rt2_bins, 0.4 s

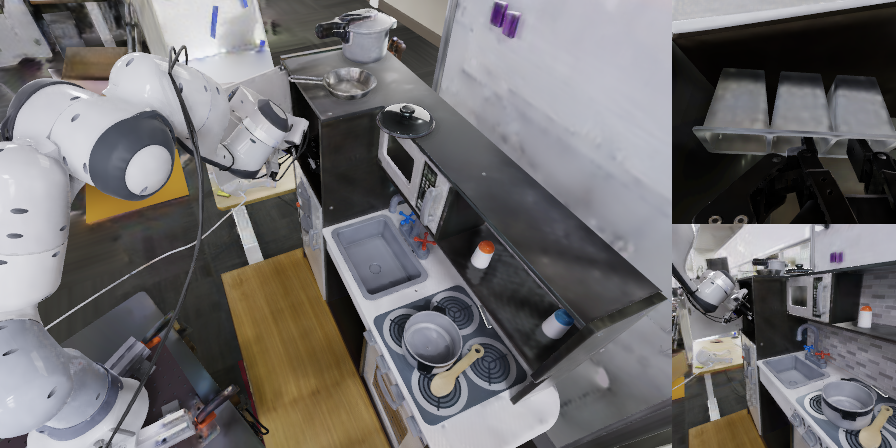R 764 123 124, 58 -39 -72, 57 82 1, 31. Camera 189 -473 816, 46 47 -75, 71 -70 0

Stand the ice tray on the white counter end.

0 129 128 128 128 129 128 255
